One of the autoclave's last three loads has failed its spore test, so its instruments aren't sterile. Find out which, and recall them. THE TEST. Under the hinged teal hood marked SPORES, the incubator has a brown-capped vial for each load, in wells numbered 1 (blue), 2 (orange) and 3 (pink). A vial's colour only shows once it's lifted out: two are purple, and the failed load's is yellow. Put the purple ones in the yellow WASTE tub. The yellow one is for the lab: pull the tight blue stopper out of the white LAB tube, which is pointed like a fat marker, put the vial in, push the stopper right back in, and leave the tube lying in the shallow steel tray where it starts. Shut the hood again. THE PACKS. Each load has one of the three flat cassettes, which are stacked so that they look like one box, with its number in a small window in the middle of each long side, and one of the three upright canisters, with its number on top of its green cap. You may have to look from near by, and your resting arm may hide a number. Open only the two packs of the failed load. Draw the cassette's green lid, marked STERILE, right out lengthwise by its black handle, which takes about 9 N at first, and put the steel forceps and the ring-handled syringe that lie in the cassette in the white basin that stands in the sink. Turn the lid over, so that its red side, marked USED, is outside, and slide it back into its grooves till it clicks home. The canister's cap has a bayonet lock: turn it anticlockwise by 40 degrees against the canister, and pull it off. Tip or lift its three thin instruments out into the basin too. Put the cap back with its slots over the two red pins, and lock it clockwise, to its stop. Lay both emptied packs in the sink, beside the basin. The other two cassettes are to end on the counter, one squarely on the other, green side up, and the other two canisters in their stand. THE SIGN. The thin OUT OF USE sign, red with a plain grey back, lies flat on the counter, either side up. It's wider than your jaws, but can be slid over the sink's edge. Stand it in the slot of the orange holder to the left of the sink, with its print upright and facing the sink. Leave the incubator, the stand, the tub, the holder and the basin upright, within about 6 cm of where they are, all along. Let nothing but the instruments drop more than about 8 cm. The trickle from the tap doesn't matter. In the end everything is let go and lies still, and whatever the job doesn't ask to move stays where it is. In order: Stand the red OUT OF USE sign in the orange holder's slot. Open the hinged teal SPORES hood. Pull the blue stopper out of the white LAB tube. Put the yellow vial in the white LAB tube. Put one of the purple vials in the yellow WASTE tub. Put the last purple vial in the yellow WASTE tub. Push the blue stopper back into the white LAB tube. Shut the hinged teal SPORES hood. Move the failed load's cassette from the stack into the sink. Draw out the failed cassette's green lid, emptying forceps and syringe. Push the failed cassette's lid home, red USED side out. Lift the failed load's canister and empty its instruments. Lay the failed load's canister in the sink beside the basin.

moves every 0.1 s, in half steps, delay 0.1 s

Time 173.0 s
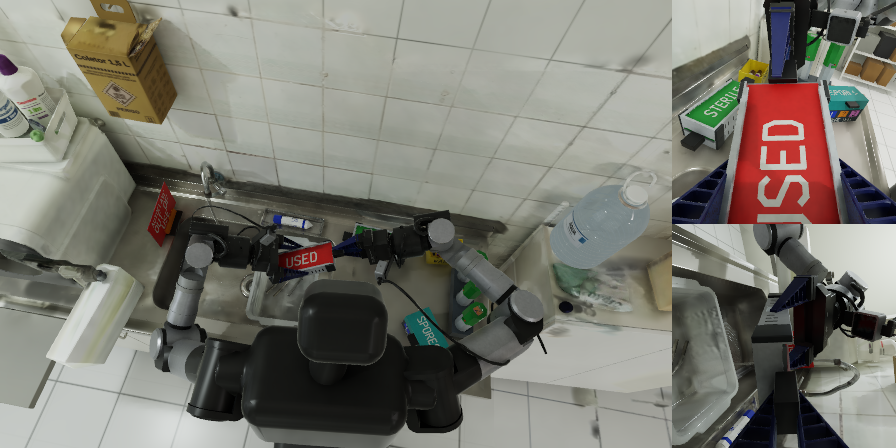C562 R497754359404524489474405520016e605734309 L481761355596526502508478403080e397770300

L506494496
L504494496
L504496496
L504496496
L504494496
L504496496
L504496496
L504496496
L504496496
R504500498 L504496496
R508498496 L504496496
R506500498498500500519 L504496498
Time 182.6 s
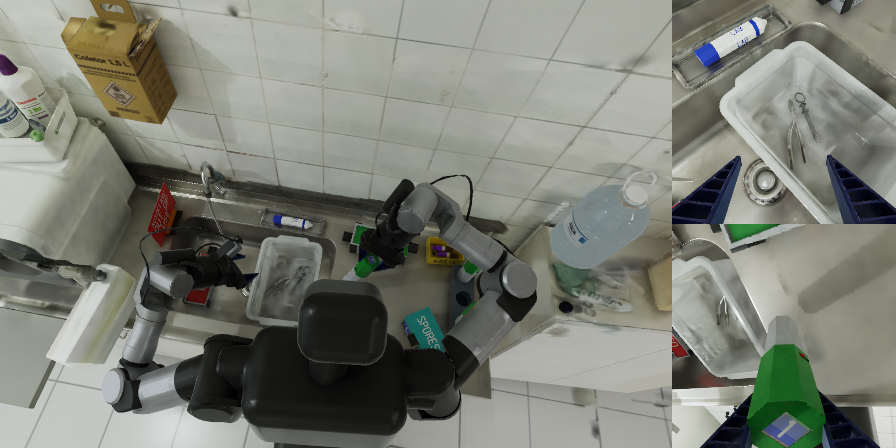C562 R518767354466594493584527452046e593715324 L440786361561568541558496419072e381757275

R375500515493508514490e430504544 L615464471510544493495
R393498512495508512490e438502536 L595470477508536494495
R408498509494506508490 L571476482506528494500
R436498508496504506490 L557482483506524496500
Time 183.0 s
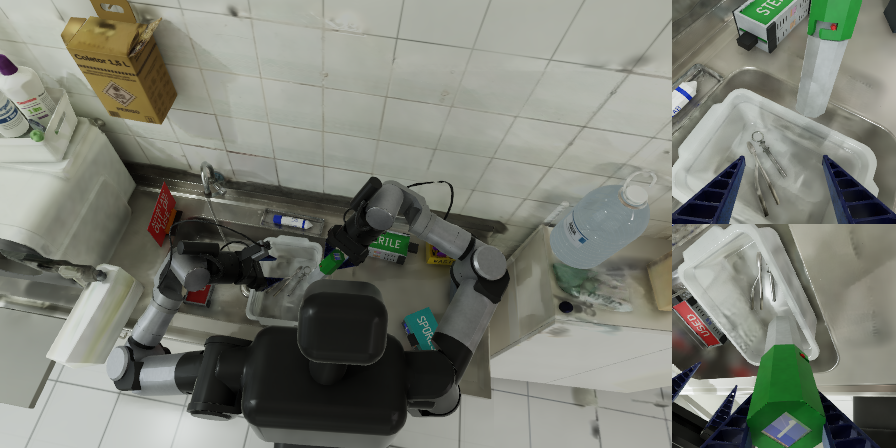C562 R494768356457590490578531446046e580717332 L461779355573563525533498406066e381757286

R458498506498502506490 L553484485504520496500
R480498505 L532490492502512498500
R492496502 L510496497
R498496502
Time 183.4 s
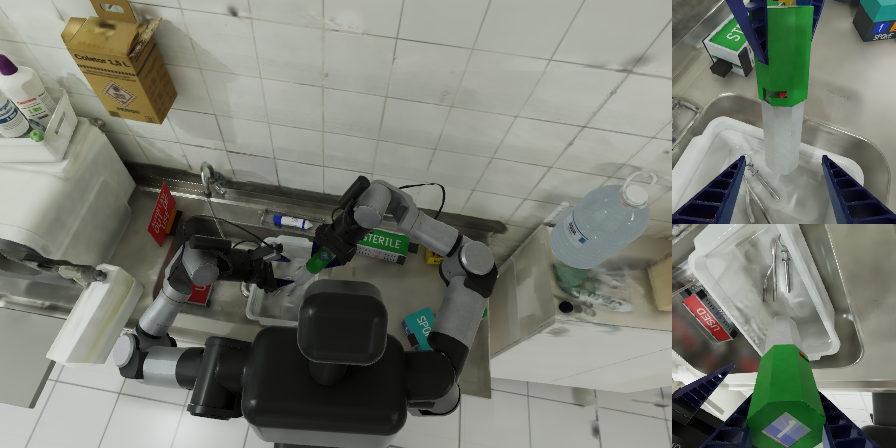C562 R487768357455589490576533444046e575718335 L469777353577561517522500402065e383757292

R498496500
R498496500
R498496500
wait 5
L514510505500500500493
L529520510502500502493
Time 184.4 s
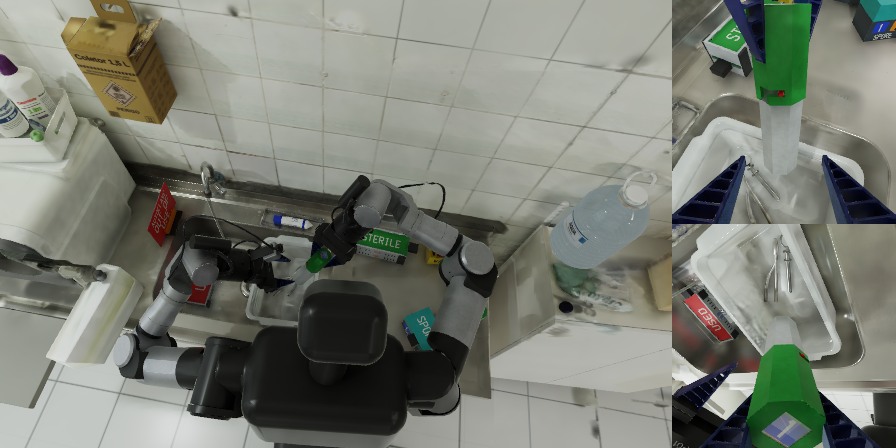C562 R487768357454588490576533444046e575718335 L469777353577561517522500402064e383757293

L539524512
L539524510
L537526508
L535526508
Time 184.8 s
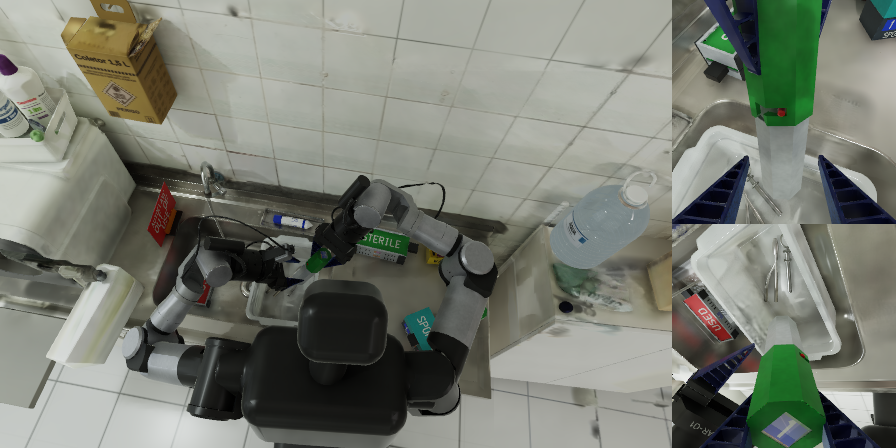C562 R486768357454588490576533444046e575718335 L476782355576562518522501402059e386760296

L528520506500500500495
L522516507500500500495
L512508505500500500471
L504502504500500500473
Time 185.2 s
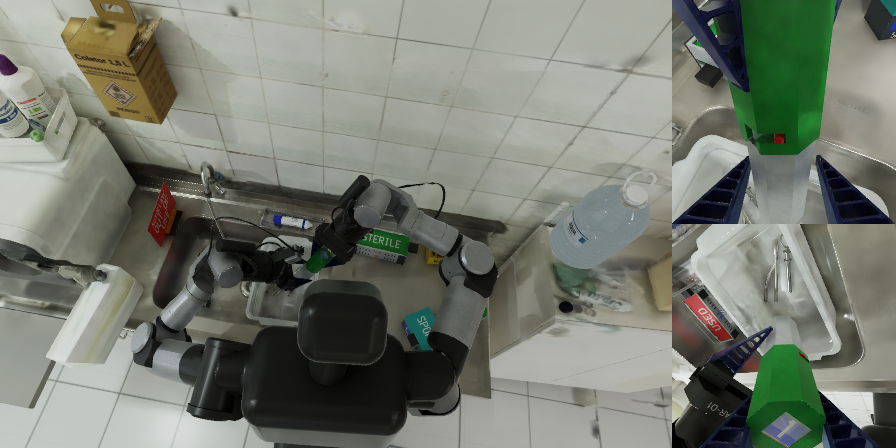C562 R487768357454588490576533444046e575718335 L481786356576562518521501402050e389763298

L502500502500500500485
L500500502500500500487
L500500502500500500487
L500500502500500500487
R498500500504492500490
R498500500510484501490
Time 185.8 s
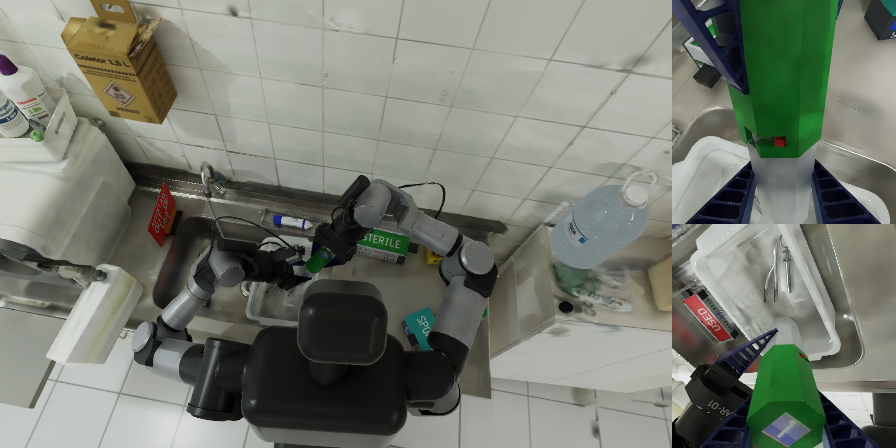C562 R487768357455589490577533446046e575718335 L482786356576562517521501402042e389763299

R500500500514474503490
R500500500518466505490
R500500500518462505490
R500500500518462505490
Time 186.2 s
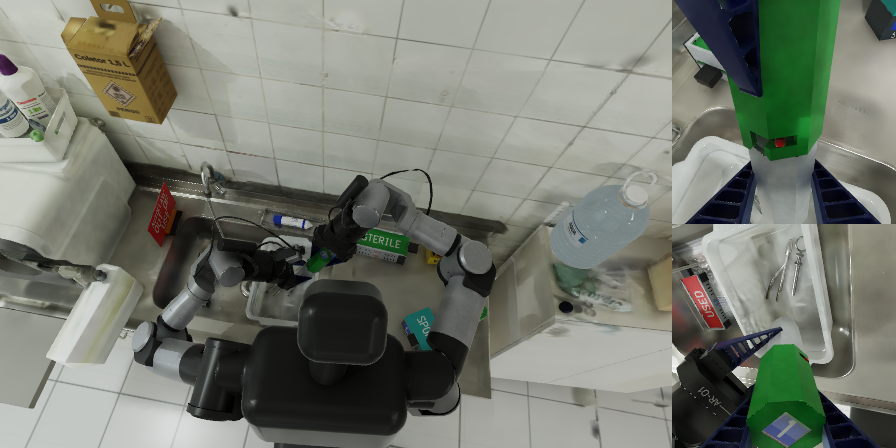C562 R487768357455589491586540468046e574718335 L482786357576562517521501402042e389763299

R498500500520462505490
R498500500520462505490
R500500500518466503490
R500500500514472503490
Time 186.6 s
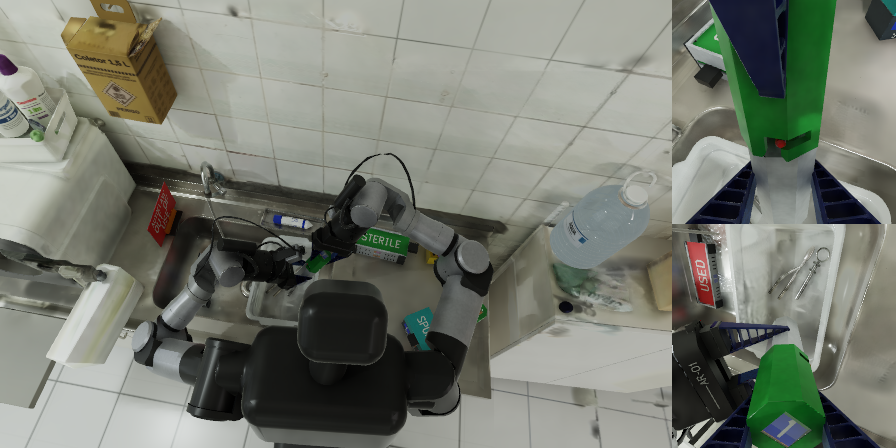C562 R487768357454589491589546499046e572719336 L482786357576562517521501402042e389763299

R498500500512478503490
R498500500508482502490
R502494500504490502490
R506488502
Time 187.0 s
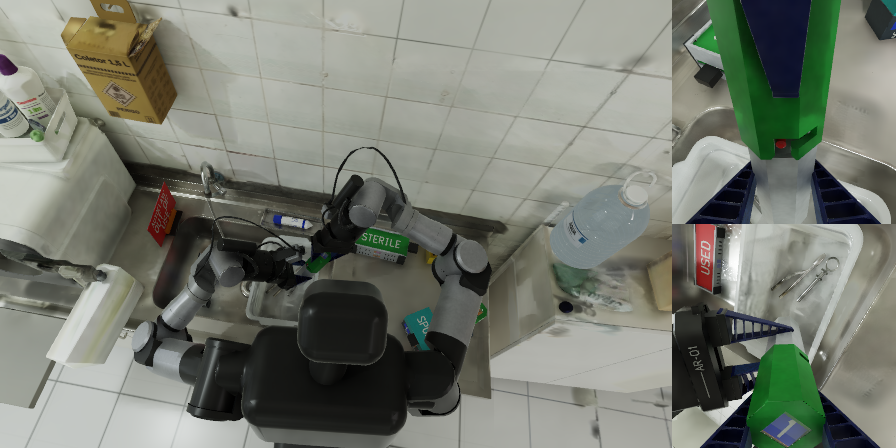C562 R487768357455589490587546517046e572719336 L482786357576562517521501402042e389763299

R508480504
R510476503
R514470505 L496506500
R514468507 L492512500
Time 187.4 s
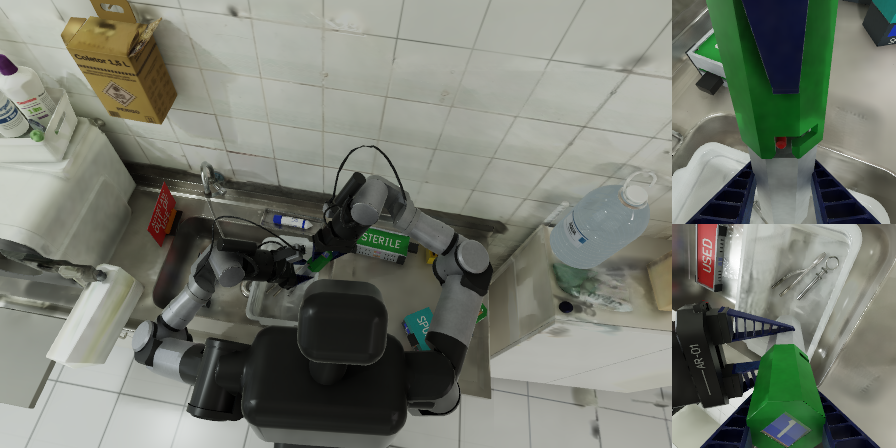C562 R488765357454588490587547517046e572718336 L483785357577561518521502402042e389763299

R516468507 L496506500
R522466507 L500500500
R527456509
R529452510
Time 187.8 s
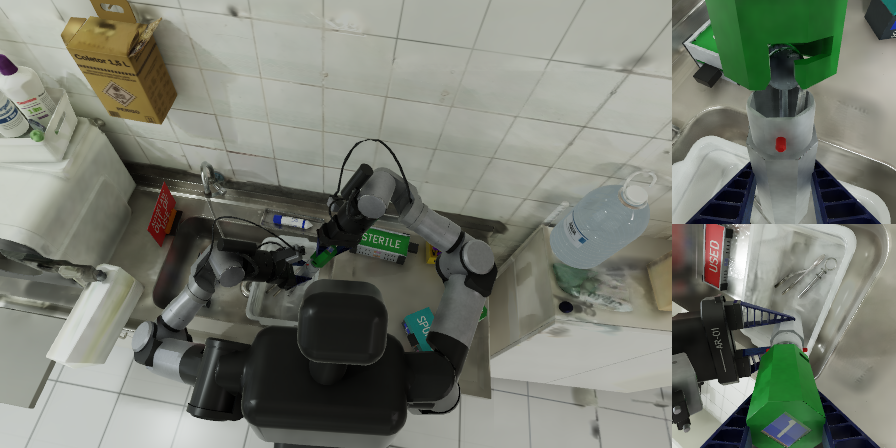C562 R491757357454588490586547518046e573714335 L482787357576562517521501402042e389763299

R525462509
R518474507e510470491
R512488503e506476494
R508500506
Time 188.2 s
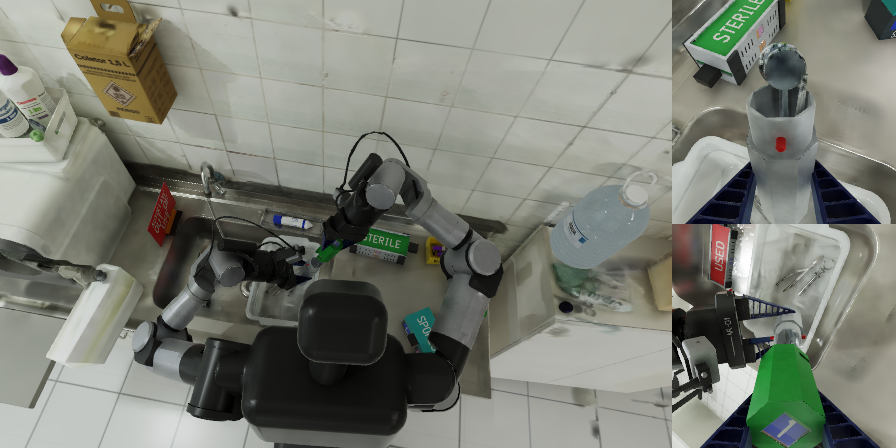C562 R495750358453588490586548518046e575709334 L482787357576562517521501402042e389763299

R504504502
R504502502
R504502502
R504504502
R504502502
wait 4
L494500492486492493490
L485500485471486486490
L475504479457478476490
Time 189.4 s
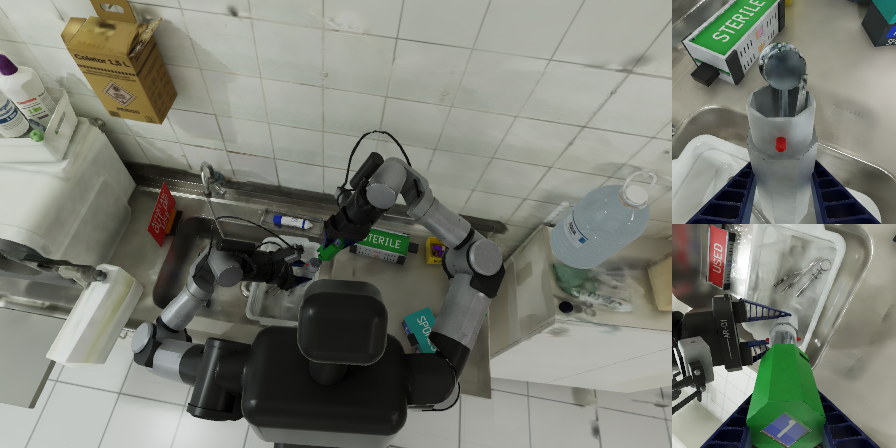C562 R496750359454588490587547517046e575708334 L481786355578560516524494403042e389763297

L468504474446472473490
L462506470438468469490
L462504468434468468490
L460506468432468468490
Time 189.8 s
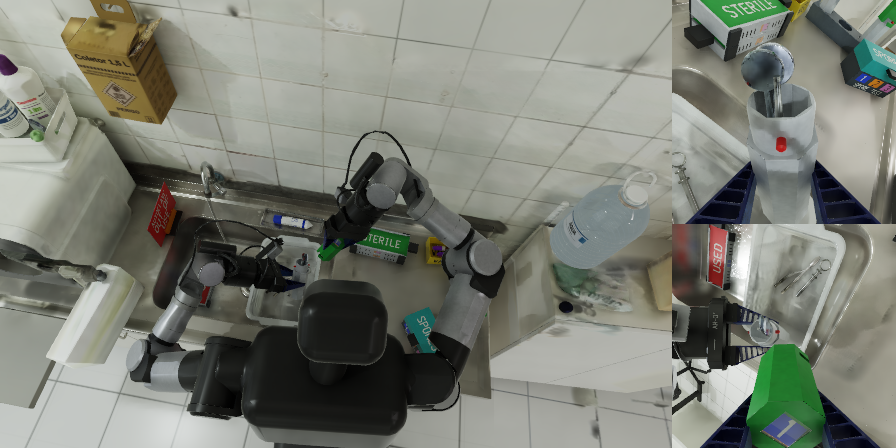C562 R496750359454588490587547517046e575708334 L475786349587548510536451421042e387765287

L462506468434468468490
L460506468434466468490
L460506466434466468490
L464506470432468468490
